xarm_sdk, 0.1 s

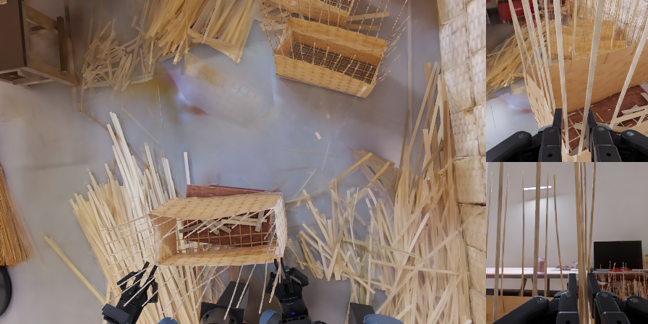R 339 71 255, 88 34 34, 36 -93 0, 12. L 263 462 245, 87 -23 -43, -26 -97 0, 22. Camera 633 25 1263, -2 18 -98, 10 -98 -18
right.set_servo_cartesian([339.3, 71.1, 255.4, 0.8, -70.4, -159.5])
right.set_gripper_position(117)
left.set_servo_cartesian([263.1, 462.4, 244.8, -179.8, -64.3, -15.4])
left.set_gripper_position(217)

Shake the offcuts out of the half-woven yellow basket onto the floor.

right.set_servo_cartesian([339.6, 71.0, 255.2, 0.1, -70.3, -158.8])
right.set_gripper_position(76)
left.set_servo_cartesian([263.3, 462.6, 244.5, -180.5, -64.2, -15.0])
left.set_gripper_position(167)
